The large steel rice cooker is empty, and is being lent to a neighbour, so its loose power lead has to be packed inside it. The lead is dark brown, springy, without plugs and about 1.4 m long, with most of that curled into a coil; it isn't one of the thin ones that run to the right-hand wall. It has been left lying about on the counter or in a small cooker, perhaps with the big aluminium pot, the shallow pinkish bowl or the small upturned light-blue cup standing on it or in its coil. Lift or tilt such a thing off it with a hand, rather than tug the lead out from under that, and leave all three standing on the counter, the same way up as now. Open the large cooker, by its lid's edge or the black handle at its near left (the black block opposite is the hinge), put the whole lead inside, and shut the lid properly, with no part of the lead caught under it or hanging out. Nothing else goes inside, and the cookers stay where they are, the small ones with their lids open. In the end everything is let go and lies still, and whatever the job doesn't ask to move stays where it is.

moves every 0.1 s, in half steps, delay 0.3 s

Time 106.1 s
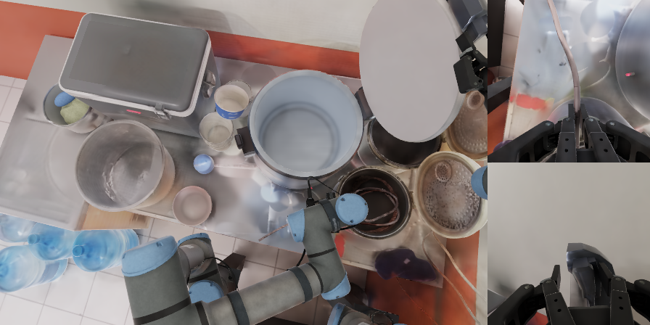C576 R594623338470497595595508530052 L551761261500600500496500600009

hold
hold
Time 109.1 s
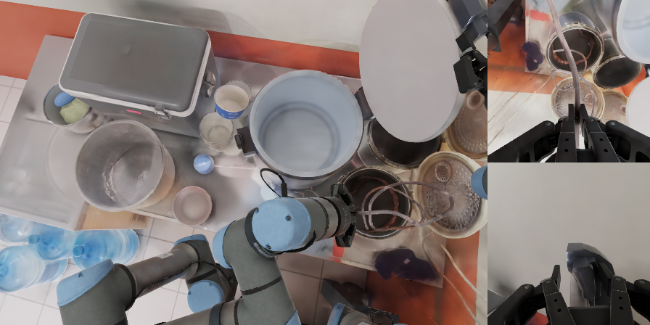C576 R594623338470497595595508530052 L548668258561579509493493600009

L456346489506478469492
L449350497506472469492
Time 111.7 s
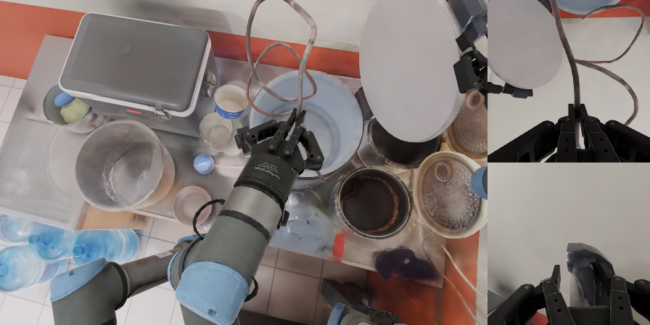C576 R594623338470497595595508530052 L513616298539539583408511538008

hold
hold
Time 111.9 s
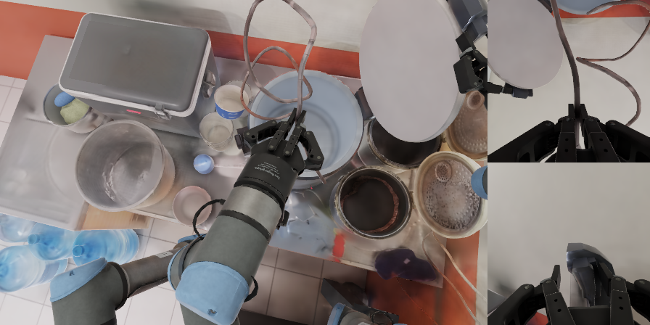C576 R594623338470497595595508530052 L513616298539539583408511538008

hold
hold
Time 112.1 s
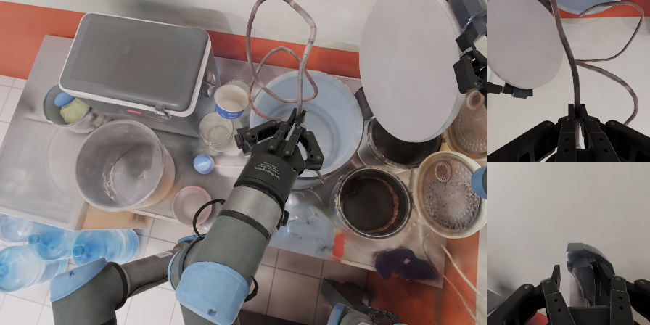C576 R594623338470497595595508530052 L513616298539539583408511538008

hold
hold
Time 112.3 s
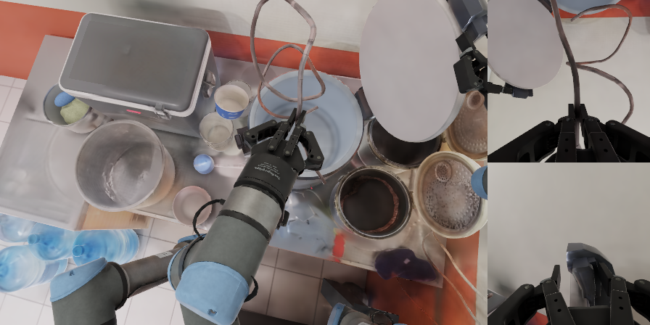C576 R594623338470497595595508530052 L513616298539539583408511538008

hold
hold
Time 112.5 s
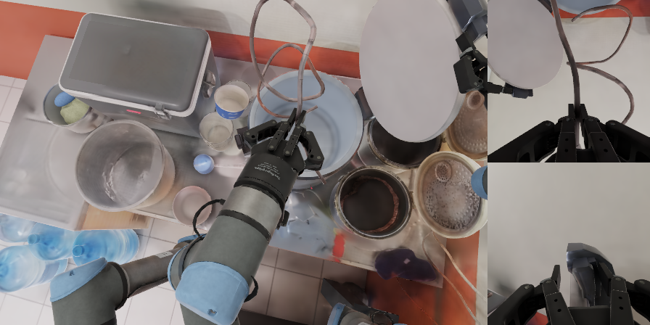C576 R594623338470497595595508530052 L513616298539539583408511538008

hold
hold
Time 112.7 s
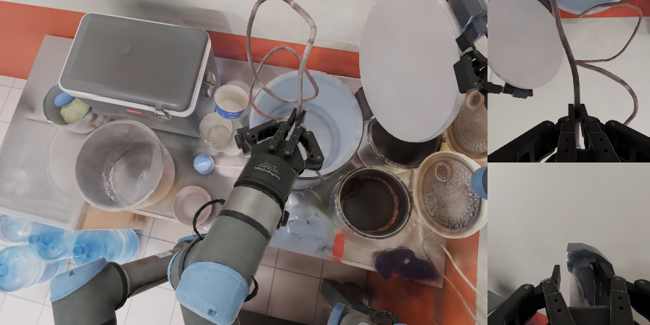C576 R594623338470497595595508530052 L513616298539539583408511538008

hold
hold
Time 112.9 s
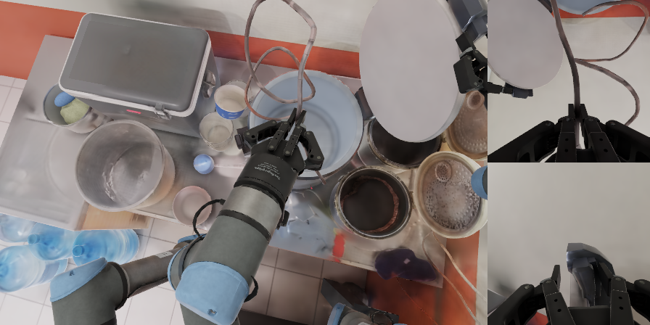C576 R594623338470497595595508530052 L513616298539539583408511538008

hold
hold
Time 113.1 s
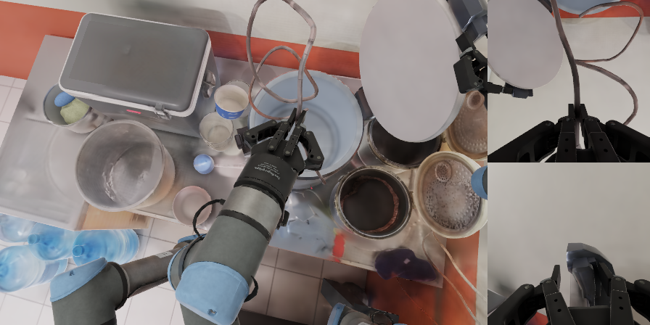C576 R594623338470497595595508530052 L513616298539539583408511538008

hold
hold
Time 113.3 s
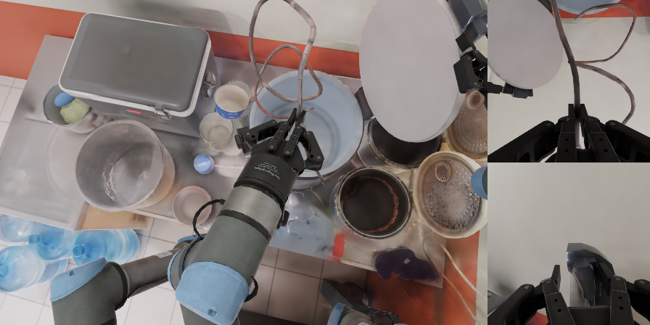C576 R594623338470497595595508530052 L513616298539539583408511538008

hold
hold
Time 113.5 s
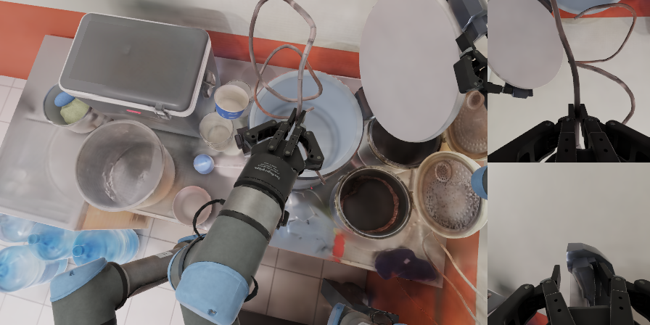C576 R594623338470497595595508530052 L513616298539539583408511538008

hold
hold
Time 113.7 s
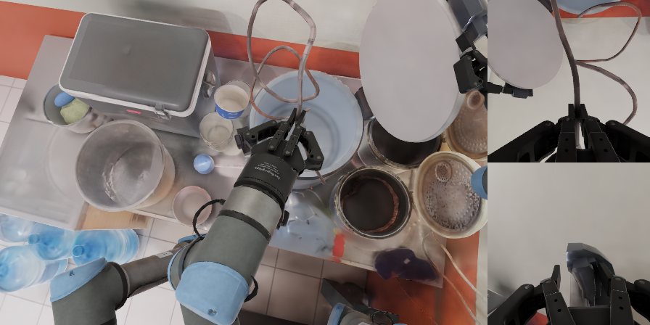C576 R594623338470497595595508530052 L513616298539539583408511538008

hold
hold
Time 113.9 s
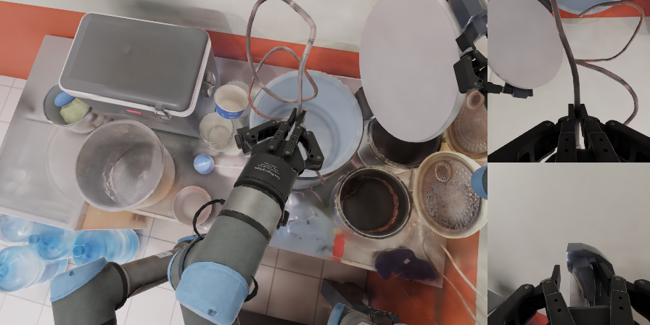C576 R594623338470497595595508530052 L513616298539539583408511538008

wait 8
L501516512505502505492
L500532523511504509492
L497562542523508516492
L496578553529510521492
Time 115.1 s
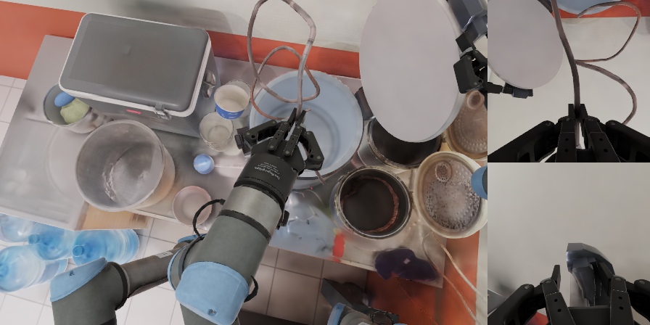C576 R594623338470497595595508530052 L513616298539539583408511538008

L497594563534510524492
L497596563534510524492
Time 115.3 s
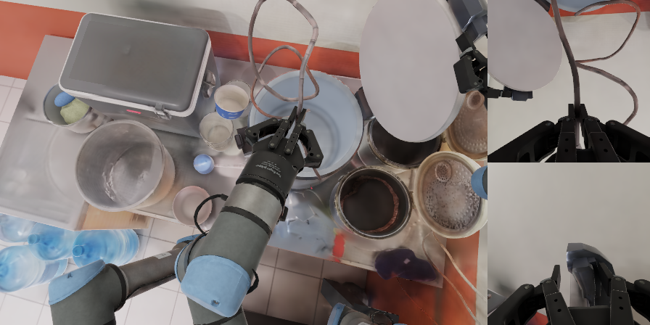C576 R594623338470497595595508530052 L513620301539536584408506540008

L499604556529508521492
L498606546524508520492
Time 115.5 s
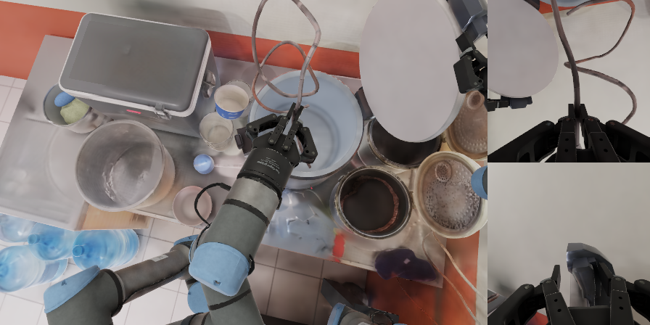C576 R594623338470497595595508530052 L513627306540530586410496543008

L500612531514504513492
L498614523509504510492
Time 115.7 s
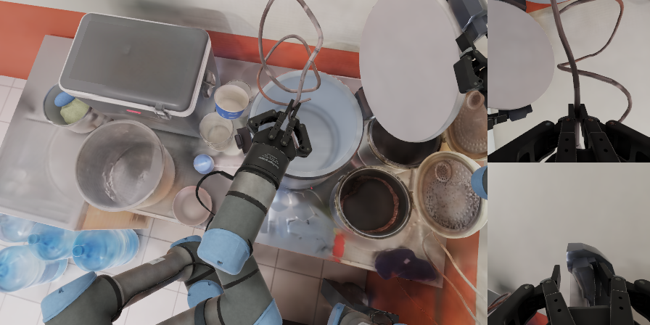C576 R594623338470497595595508530052 L513636311541524588412485545008

L498618515
L497618511
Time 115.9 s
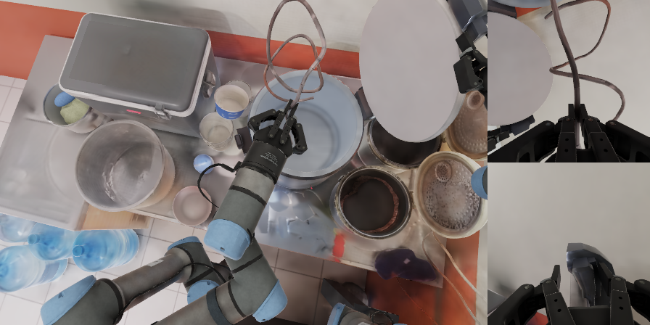C576 R594623338470497595595508530052 L513645315541520589414477545008

L500620508495500505492
L500622508488500510492
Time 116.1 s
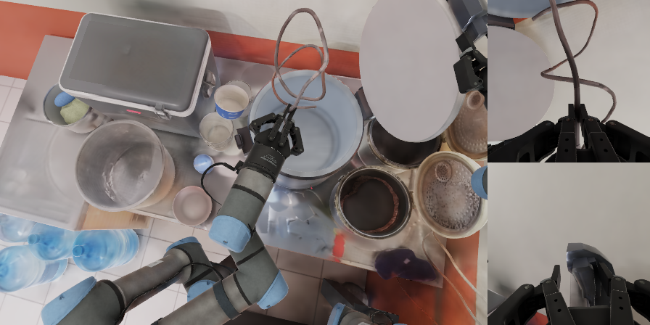C576 R594623338470497595595508530052 L513656317542519589415474546008

L501622510472500518492
L500622508456500522492
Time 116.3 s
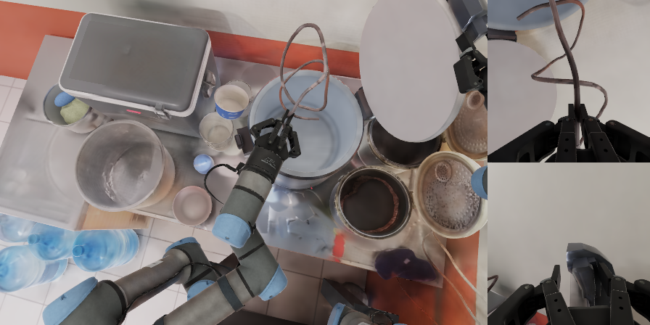C576 R594623338470497595595508530052 L513667318542519589415473546008

L502614506445502528492
L501606504442502529492
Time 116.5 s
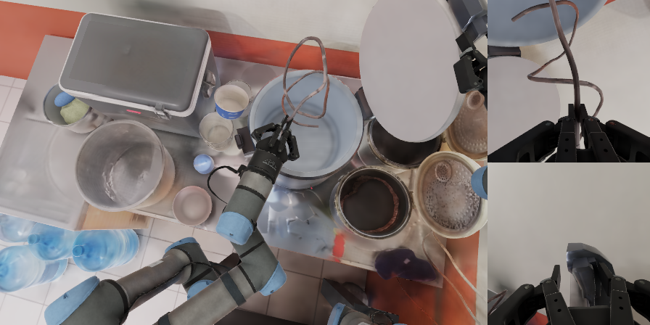C576 R594623338470497595595508530052 L513678319541525588416472547008

L502604506440504531492
L502606508441504533492
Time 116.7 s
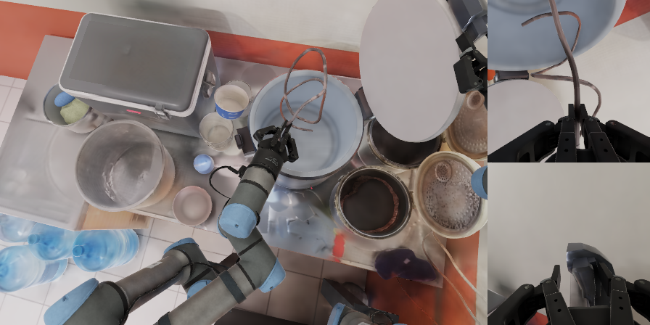C576 R594623338470497595595508530052 L513689319539541583419473552008

L503610510441508535492
L503612510443512534492
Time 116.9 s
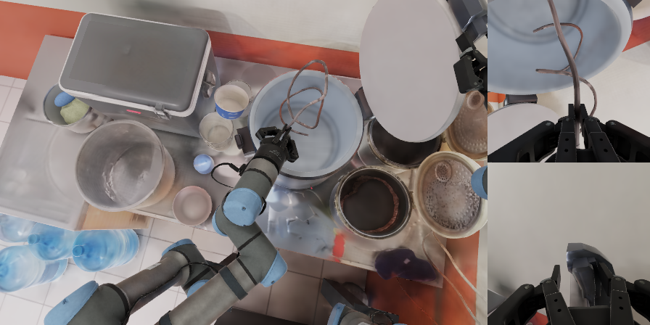C576 R594623338470497595595508530052 L513698320535559573422475557008

L503614512443516534492
L503616512445518534492
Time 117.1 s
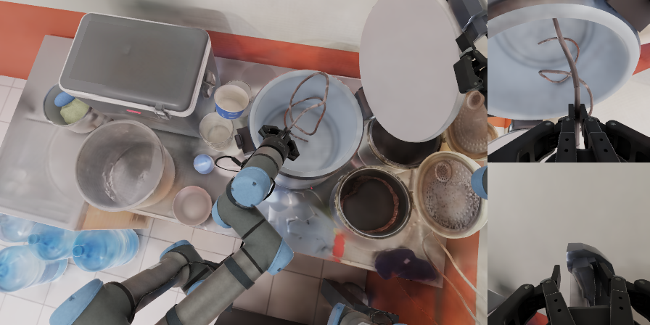C576 R594623338470497595595508530052 L514708320529575559425479563008

L510616522449526535492
L515620531455536531492
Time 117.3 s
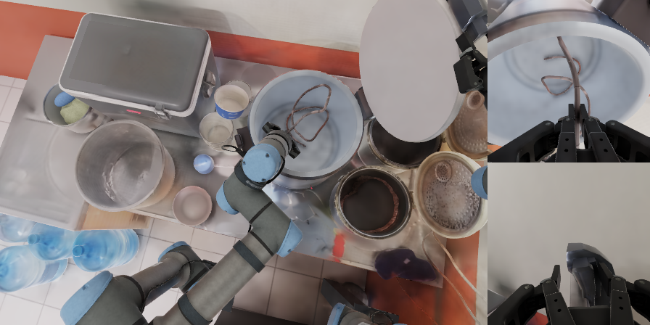C576 R594623338470497595595508530052 L514718321522587543430483570008

L521622544464550527492
L523618552472556520492
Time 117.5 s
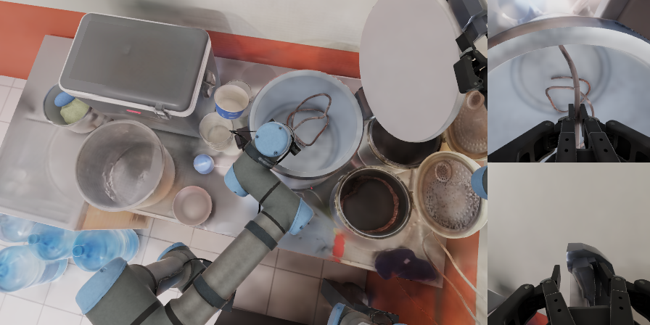C576 R594623338470497595595508530052 L515728323514595527437488576008

L523612552481558514492
L521610544484556511492
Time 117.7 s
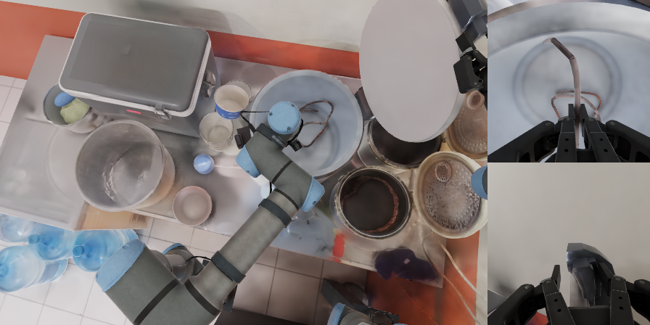C576 R594623338470497595595508530052 L517739326507599512448493585008

L513608532487554506492
L509606525488552503492
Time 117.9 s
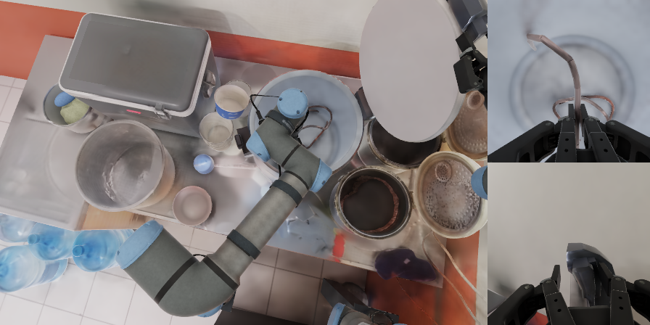C576 R594623338470497595595508530052 L519749331502600503465498594008

L505604517490546503492
L504602515490544503492
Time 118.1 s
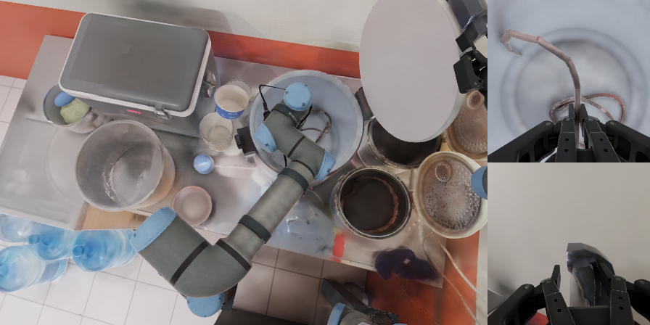C576 R594623338470497595595508530052 L521759335500600499482501598008

L501576512494532502492
L500554508494524502492
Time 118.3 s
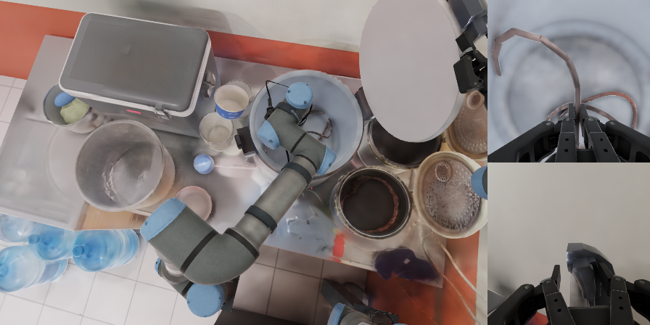C576 R594623338470497595595508530052 L522768337498600496499504600008

L499524504498510501492
L498514501
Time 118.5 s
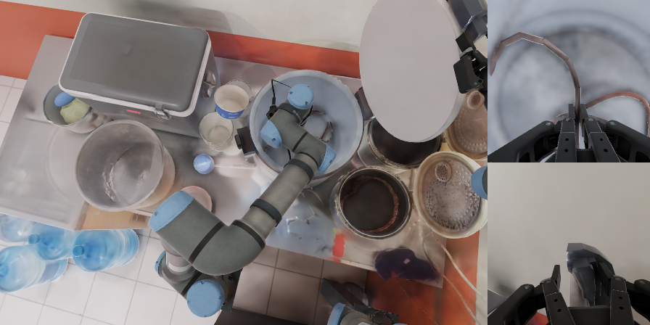C576 R594623338470497595595508530052 L522777338497600493512507599008

L498502501
L498502499
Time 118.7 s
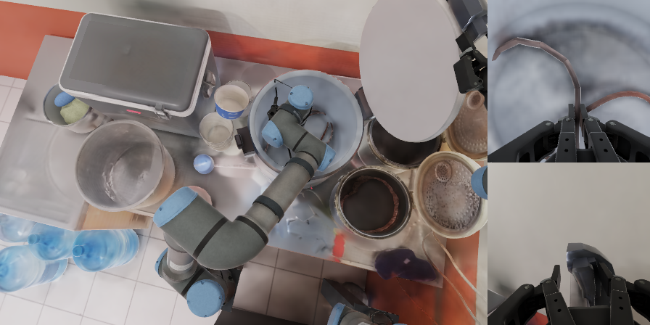C576 R594623338470497595595508530052 L523781339496600493518508598008

hold
hold
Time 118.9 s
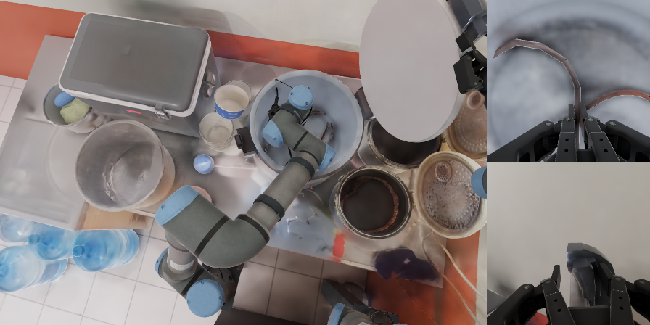C576 R594623338470497595595508530052 L523782339496600492519508598008

hold
L498500501500500500537
L500500500500500500537
L500500500500500500537
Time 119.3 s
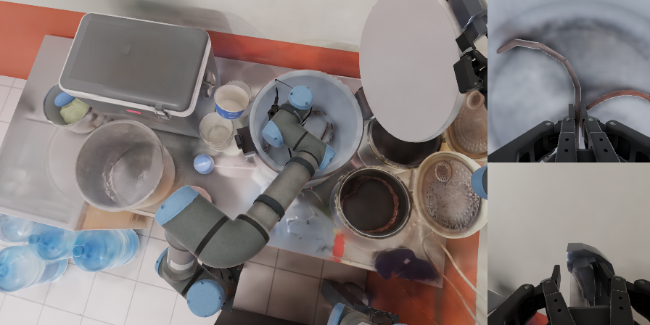C576 R594623338470497595595508530052 L523782339496600492519508598008

L500500500500500500524
L500480500500500500511
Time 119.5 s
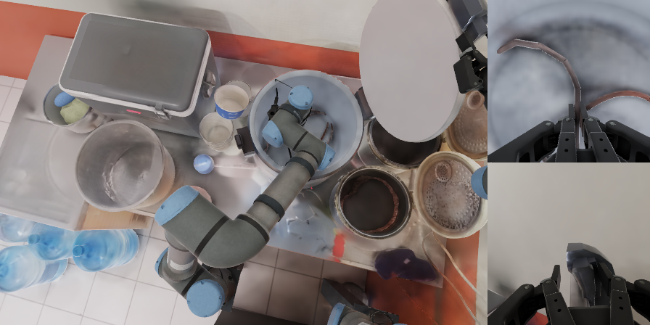C576 R594623338470497595595508530052 L522782339496600492519508598015

L500462500
L501420502
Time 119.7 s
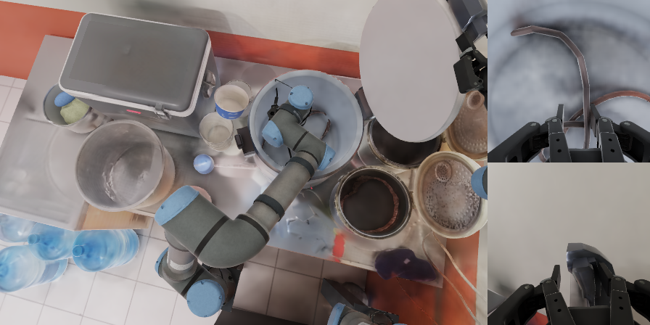C576 R594623338470497595595508530052 L522782339496600492519508598040

L501392502
L501362502502504499500
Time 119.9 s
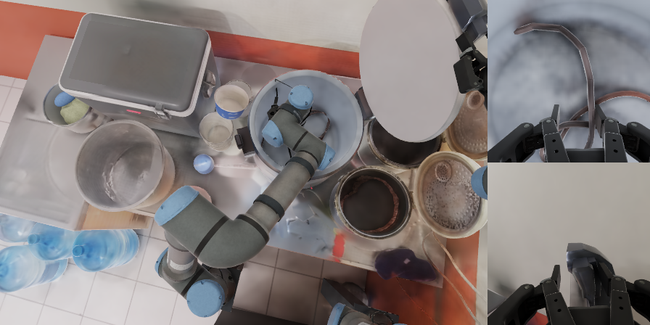C576 R594623338470497595595508530052 L522781339496600492519509598045

L498352501500506500500
L496344499500514500500
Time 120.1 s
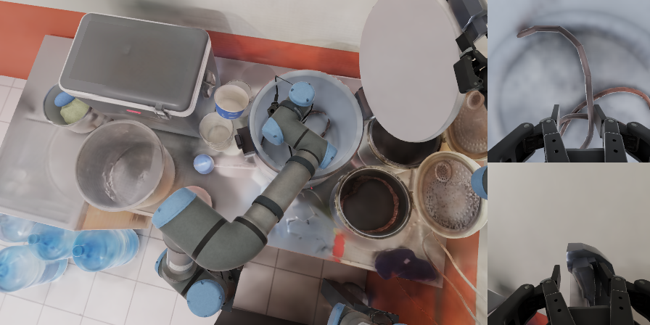C576 R594623338470497595595508530052 L522773339496600492519509598045

L495346497500518500500
L486348494503522497500
